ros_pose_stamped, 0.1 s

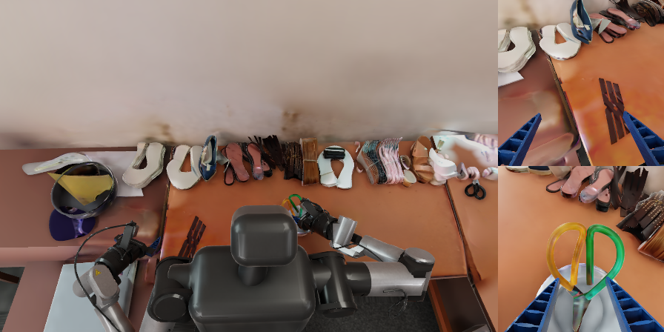R 356 -220 123, 61 43 -67, 64 -76 9, 58. L 238 409 219, 75 -33 -58, -39 -92 2, 101. Camera -162 0 1372, 52 0 -85, -2 -100 -1
right_pose: {position: {x: 0.3555, y: -0.2203, z: 0.1234}, orientation: {x: -0.852, y: -0.330, z: -0.394, w: 0.100}}
right_gripper: {position: 0.0576}
left_pose: {position: {x: 0.2382, y: 0.4093, z: 0.2191}, orientation: {x: 0.871, y: -0.170, z: 0.449, w: 0.099}}
left_gripper: {position: 0.1010}

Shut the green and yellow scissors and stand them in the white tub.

right_pose: {position: {x: 0.3468, y: -0.2286, z: 0.1322}, orientation: {x: -0.852, y: -0.330, z: -0.394, w: 0.100}}
right_gripper: {position: 0.0979}
